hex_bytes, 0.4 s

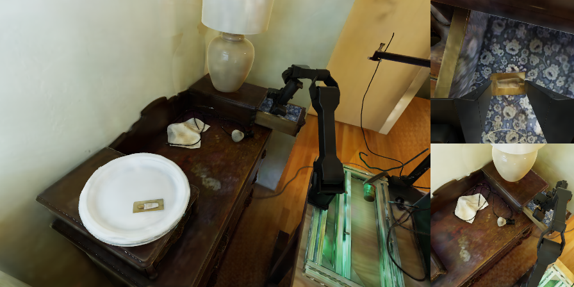R 321 561 905, -35 93 8, 20 -1 98, 45. Camera 610, 4 65 76, 100 -6 0

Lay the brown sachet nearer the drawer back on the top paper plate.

7CF7F9865800800800790
